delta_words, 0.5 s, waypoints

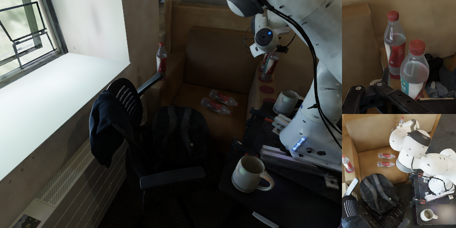R 586 430 1077, 55 43 71, 78 2 -62, 88. Camera 588, 1 65 76, 100 -1 0

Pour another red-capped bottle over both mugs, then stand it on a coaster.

R left 28 down 76 away 17 tipaway 3 cw 4 tipleft 7 close 1
